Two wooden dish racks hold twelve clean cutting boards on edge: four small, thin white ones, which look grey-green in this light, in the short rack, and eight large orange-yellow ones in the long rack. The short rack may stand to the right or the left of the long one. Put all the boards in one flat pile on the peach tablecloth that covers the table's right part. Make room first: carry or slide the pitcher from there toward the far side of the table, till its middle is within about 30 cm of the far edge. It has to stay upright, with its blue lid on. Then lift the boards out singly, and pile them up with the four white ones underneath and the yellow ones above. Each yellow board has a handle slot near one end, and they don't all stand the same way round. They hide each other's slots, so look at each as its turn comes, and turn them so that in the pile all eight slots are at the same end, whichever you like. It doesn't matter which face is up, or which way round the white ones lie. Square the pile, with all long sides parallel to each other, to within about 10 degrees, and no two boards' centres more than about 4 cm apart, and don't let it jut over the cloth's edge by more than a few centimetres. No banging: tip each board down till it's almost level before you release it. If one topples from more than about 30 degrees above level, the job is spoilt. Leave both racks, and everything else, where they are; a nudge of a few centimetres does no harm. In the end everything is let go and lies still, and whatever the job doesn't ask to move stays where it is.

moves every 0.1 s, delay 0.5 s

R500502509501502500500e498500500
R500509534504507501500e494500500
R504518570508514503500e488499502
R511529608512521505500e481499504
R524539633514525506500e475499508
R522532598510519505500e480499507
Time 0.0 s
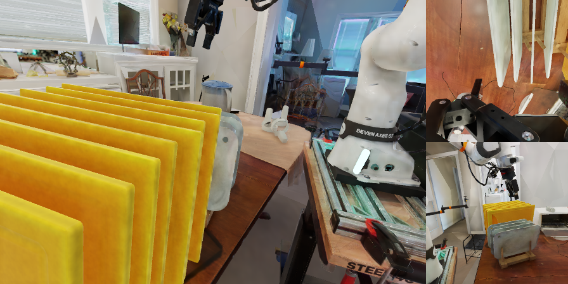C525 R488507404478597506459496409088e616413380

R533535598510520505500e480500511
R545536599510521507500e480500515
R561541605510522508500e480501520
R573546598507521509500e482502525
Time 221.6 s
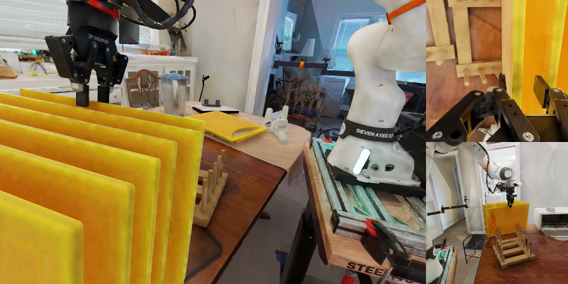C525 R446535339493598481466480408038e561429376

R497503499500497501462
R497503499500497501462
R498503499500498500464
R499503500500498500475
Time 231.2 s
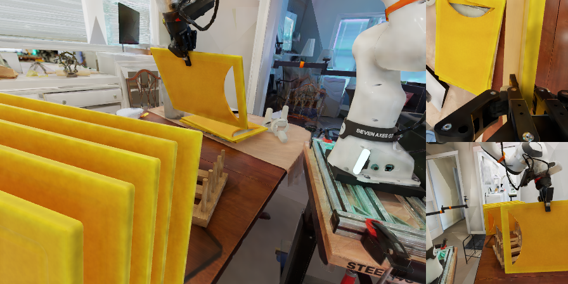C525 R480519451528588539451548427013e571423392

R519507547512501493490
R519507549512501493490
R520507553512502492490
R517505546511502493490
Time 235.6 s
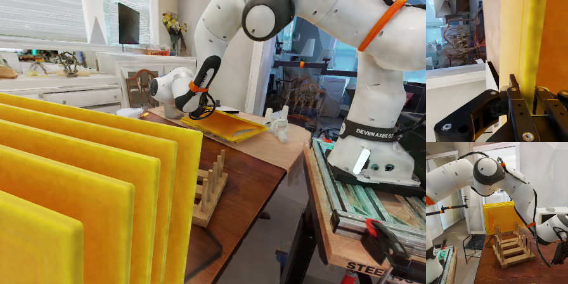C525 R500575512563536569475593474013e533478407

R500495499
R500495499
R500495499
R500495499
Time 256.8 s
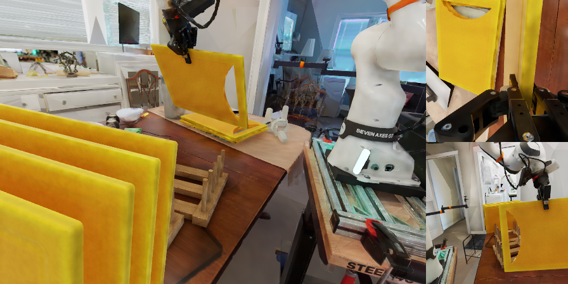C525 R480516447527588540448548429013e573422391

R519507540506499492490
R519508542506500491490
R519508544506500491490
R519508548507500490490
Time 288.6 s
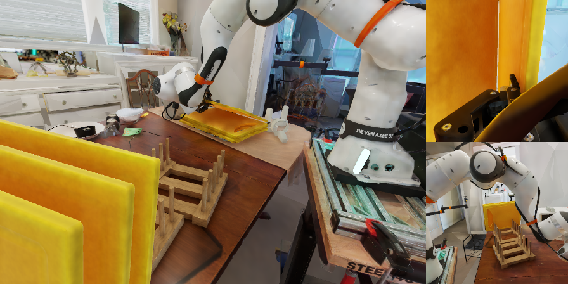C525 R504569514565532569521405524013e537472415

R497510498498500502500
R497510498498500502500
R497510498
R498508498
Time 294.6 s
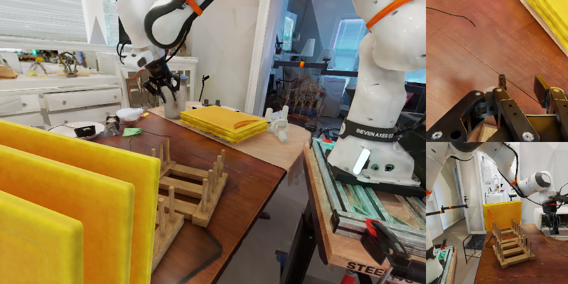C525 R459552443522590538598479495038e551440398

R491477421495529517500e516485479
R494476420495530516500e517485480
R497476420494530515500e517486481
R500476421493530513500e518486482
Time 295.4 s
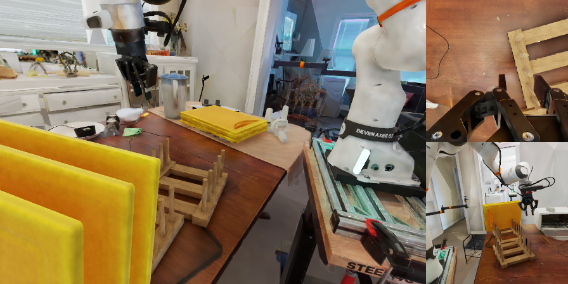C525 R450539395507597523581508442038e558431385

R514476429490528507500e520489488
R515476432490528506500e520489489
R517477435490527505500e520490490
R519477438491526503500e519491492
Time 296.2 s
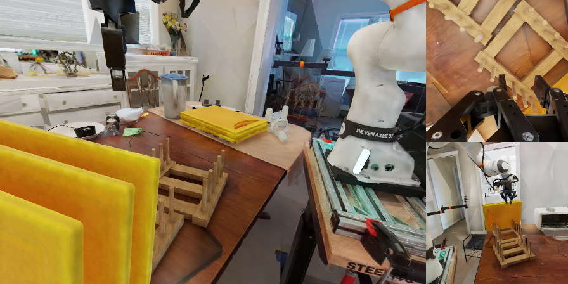C525 R456523346497600503532504405038e569424376

R520483457492519500500e515494496
R518484461493518499500e513495497
R517485465493516499500e512495498
R516487469494515499500e510496498
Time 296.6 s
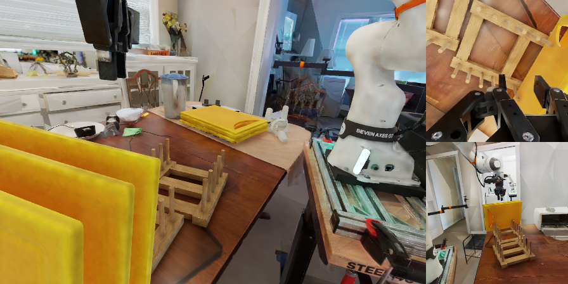C525 R464515325494600493503493400038e576421374

R514489472494513499500e509497498
R512491476495511499500e507498498
R509493481496509499500e505498499
R505494486497507499500e503499499
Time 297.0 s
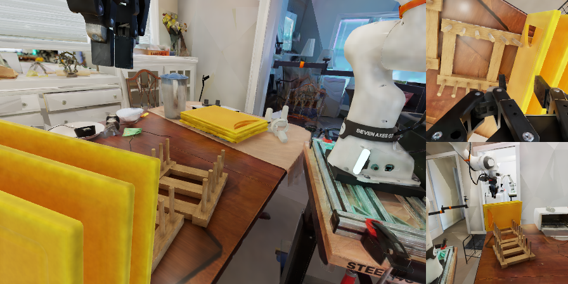C525 R470511313494599487486486402038e580419373

R502496491498505500500e501500499
R499498494e500500499
R498500496
R497500497
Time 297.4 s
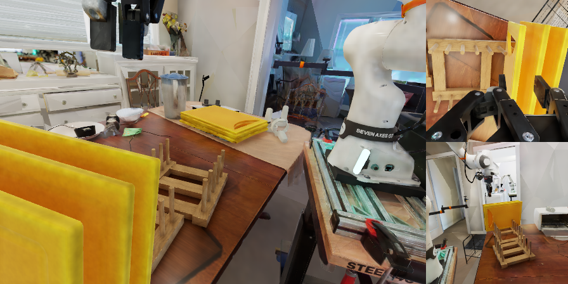C525 R476507303494598482472481406038e583418372

R497500497
R496500497
R497500497
R498500498
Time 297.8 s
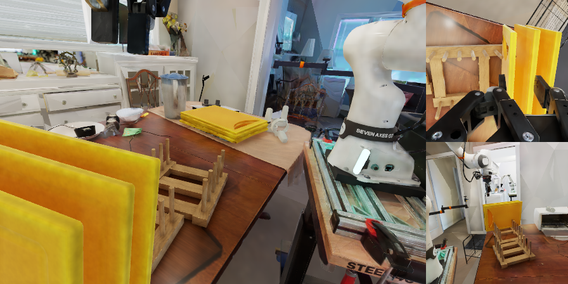C525 R477506302494598481468480407038e584418372

R498501498
R498501499
R498501500
R498501500
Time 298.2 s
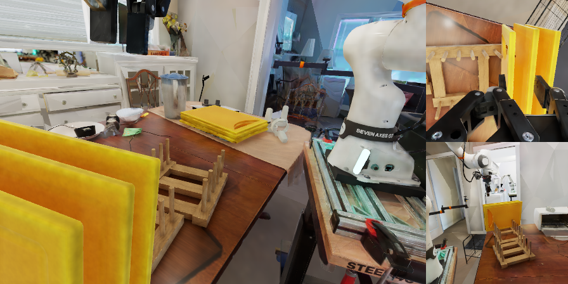C525 R477506301493598480468479408038e584418372

R498501500
R498501500
R498501500
R498501499
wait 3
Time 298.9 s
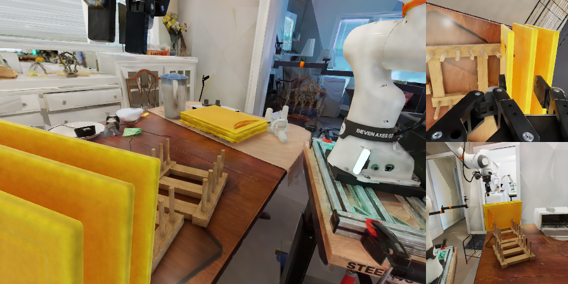C525 R477505301493598480468479408038e584418372

hold
hold
hold
hold
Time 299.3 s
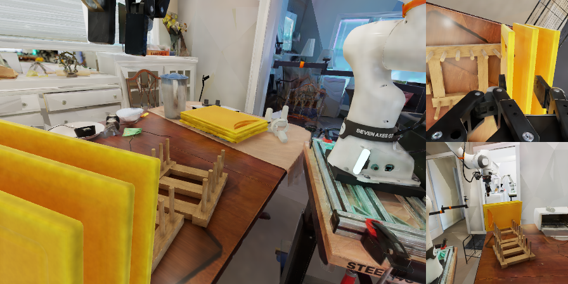C525 R477506301493598480468479408038e584418372

hold
hold
hold
R487503504
R473507507
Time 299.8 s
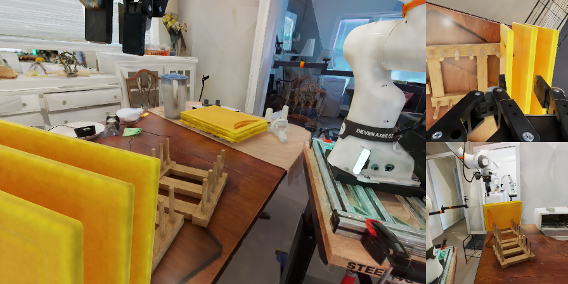C525 R476506301493598480468479408038e583418372

R473507507
R466510508
R461511509501497499500
R469508508501496499500
R466509510501496499500
R464511511501496499500
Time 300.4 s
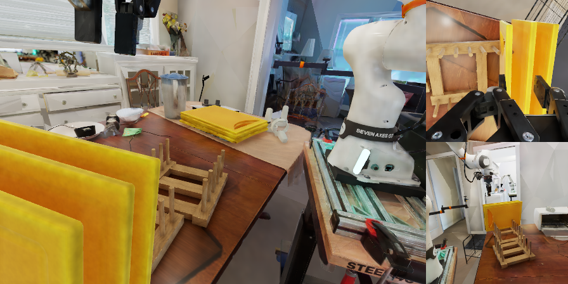C525 R472507302492598480466479408038e580419371

R472507510501496498500
R468509511501497498500
R464510512501497498500
R472507510501497498500
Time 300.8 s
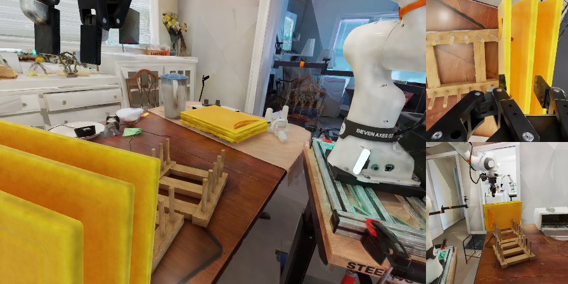C525 R463509303492598480466478408038e574423369

R469512510501496498500
R467517510501496498500
R462520511501497498500
R470516510501497498500
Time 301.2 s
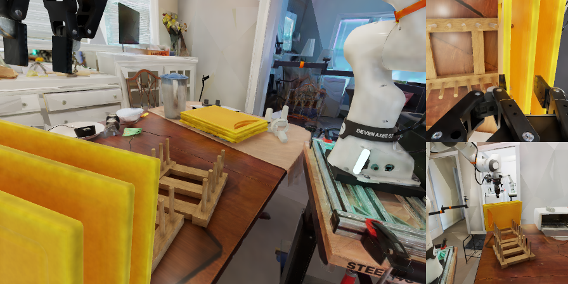C525 R452513306491598480467478408038e566428367

R476524506500497498500
R482532502500497499500
R487532500500497499500
R490537497
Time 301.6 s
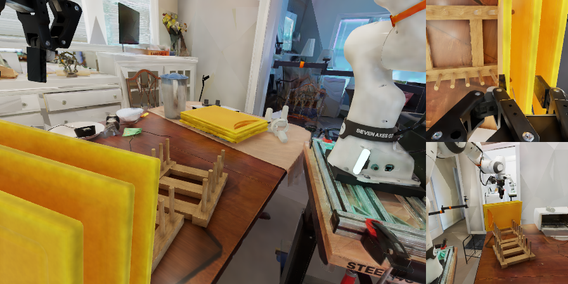C525 R444516307492598480467478408038e559433366

R491540495
R494537494
R495533493
R497522494
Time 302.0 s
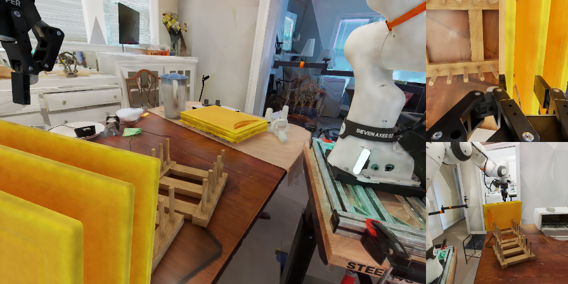C525 R437524308493598481467479408038e552440365

R497513496
R498505498
R499502499
R499502499499497501462
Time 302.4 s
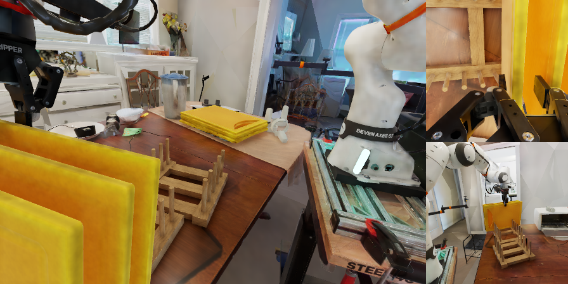C525 R435537307494598481467480408038e549445363

R499502499499497501462
R499502499499498501464
R499502499500498500475
R499502499499498500485
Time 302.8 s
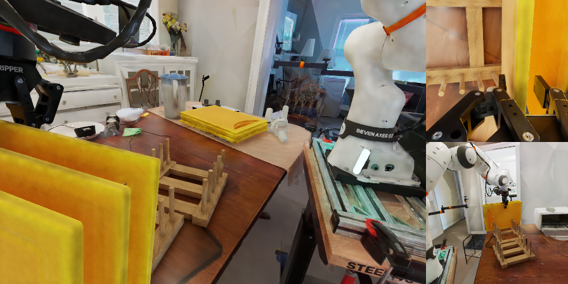C525 R435541306494598481467480408038e547447362

R499501499500498500488
R499501499500498500488
R499501499500499500488
hold
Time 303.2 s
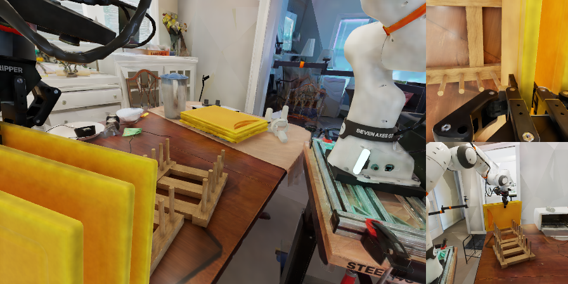C525 R435541306494598481468480408014e547447362

hold
hold
hold
R500497502
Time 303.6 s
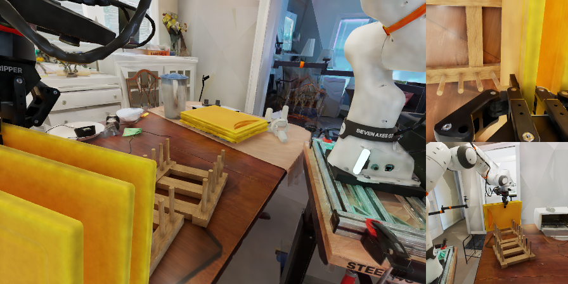C525 R435541306494598480469479407013e547447362

R501492503
R502471507
R503451511
R505429516
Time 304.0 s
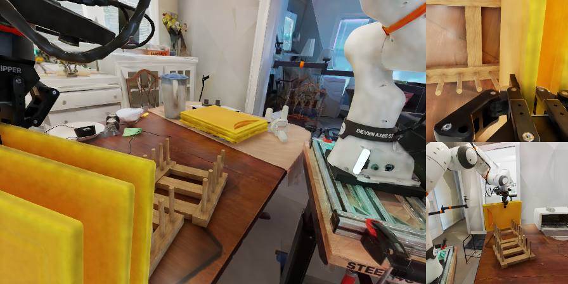C525 R435541306494598480469479407013e547447363

R504430515
R507414517
R508426514
R511421515
R513416516
R512428514
R511441512
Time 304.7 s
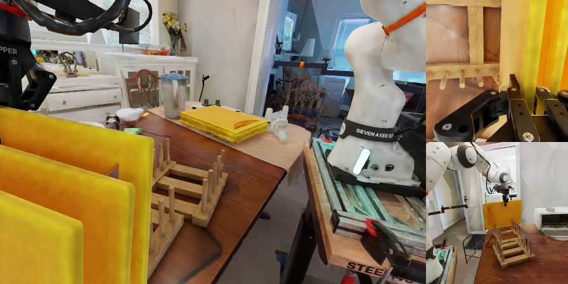C525 R434534307495598481469480407013e548446363

R510455509
R509465507
R508468506
R508468506
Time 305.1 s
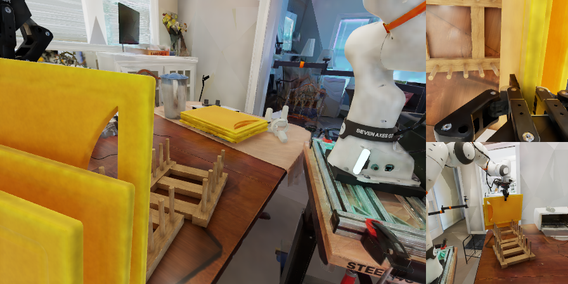C525 R435519310495598481470480407013e550442365

R507469506
R505473505
R504483503
R502494502
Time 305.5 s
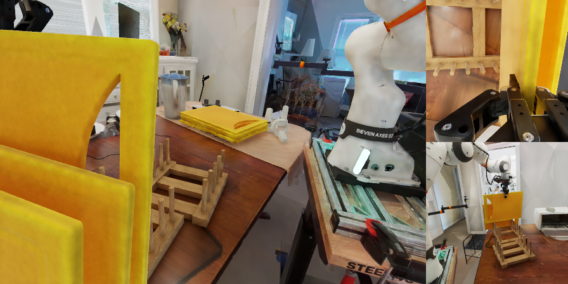C525 R436515311495598481470480407013e552440366

R501504500
R500509500
R499508500
R497504499
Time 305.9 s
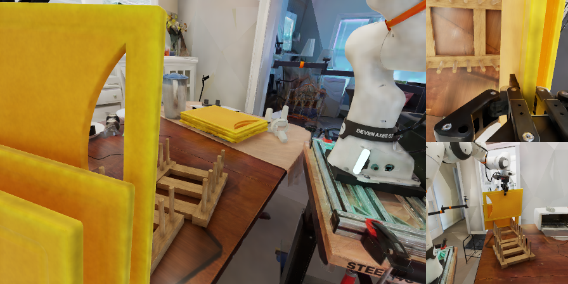C525 R437506312494598481470480407013e554438367

R495500498
R495498497
R495498497
R495498497
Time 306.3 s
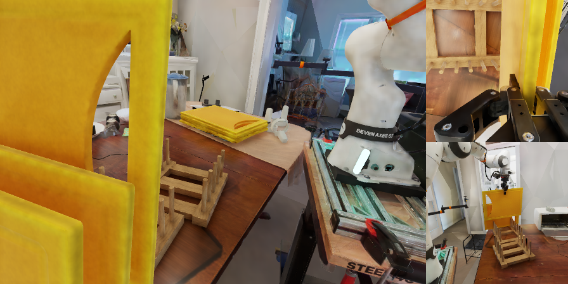C525 R438507313495598481469481407013e555437367

R497499497
R498499497
R498500498
R499500498
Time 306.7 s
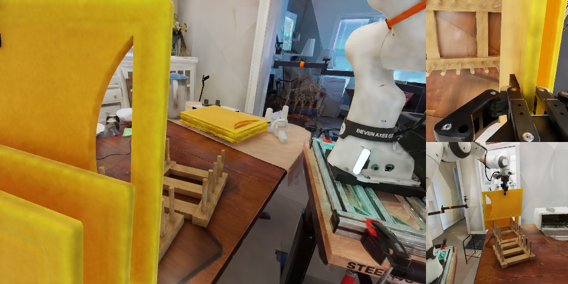C525 R438508313495598481469480407013e555437367

hold
hold
hold
hold
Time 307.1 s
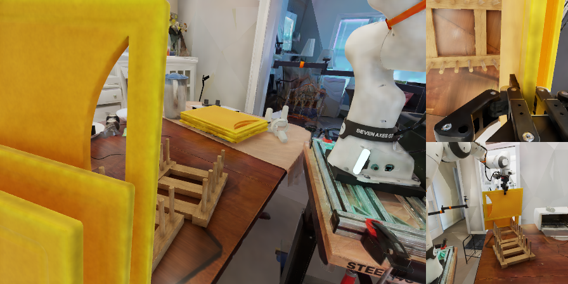C525 R438507313494598481469480407013e555437367

hold
hold
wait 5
R505497514502501499490
R509495529504501498490
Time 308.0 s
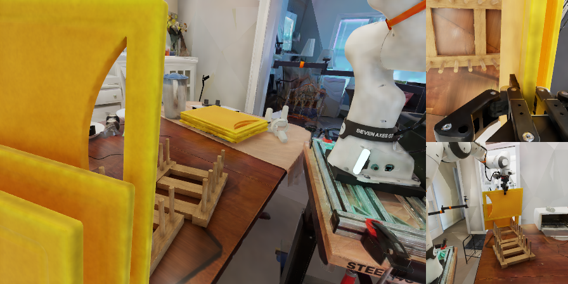C525 R437507313494598481469480407013e554437367

R514492542506502498490
R517492540506501497490
R524491545507501496490
R529491549508501496490
R531492554509500496490
R529493546508500496490
R530494548509500496490
R531495550509500495490
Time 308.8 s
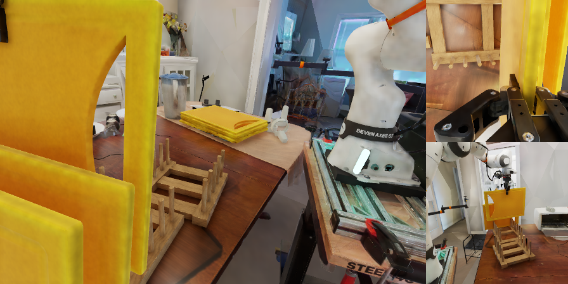C525 R436506321493599484465483408013e556436369

R533496554510500495490
R530496546508499495490
R530496548509499495490
R531496549509499495490
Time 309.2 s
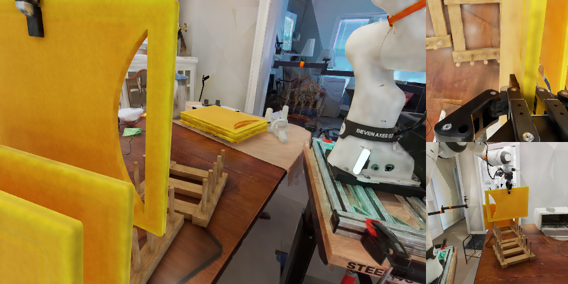C525 R440504333495599490462489408013e559432371

R532497554510499495490
R529497546509498495490
R530498548509498495490
R531498549509498495490
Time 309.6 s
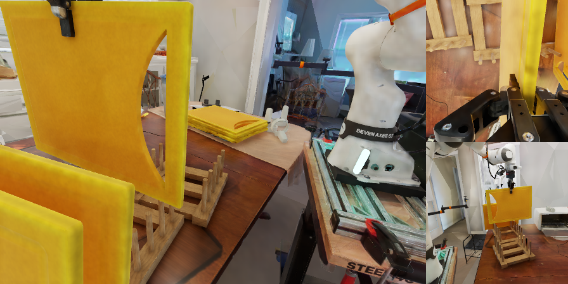C525 R443503344498600496459495409013e562429374

R533499554510498494490
R531499546509498495490
R531499548509498494490
R532499549509497494490
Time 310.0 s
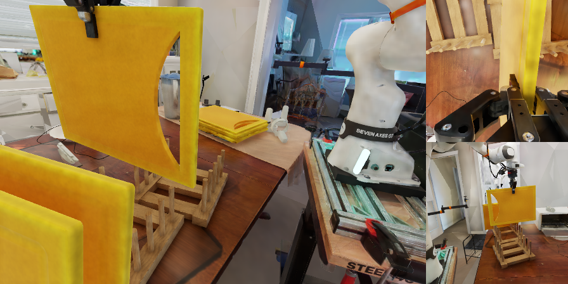C525 R447503356500600502456502410013e565427376

R533500553510497493490
R531499545509497494490
R531500547509497494490
R532500549509498493490
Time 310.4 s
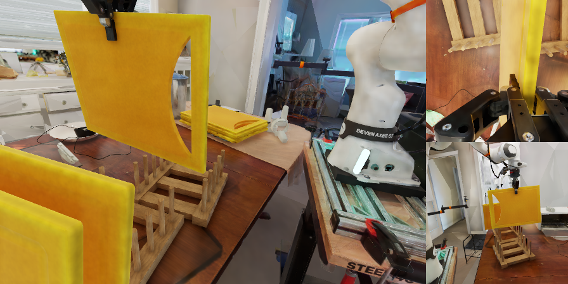C525 R450504366503600507454508412013e567425378

R534500553510498493490
R531499545508497493490
R531500547508497493490
R532500548509497493490
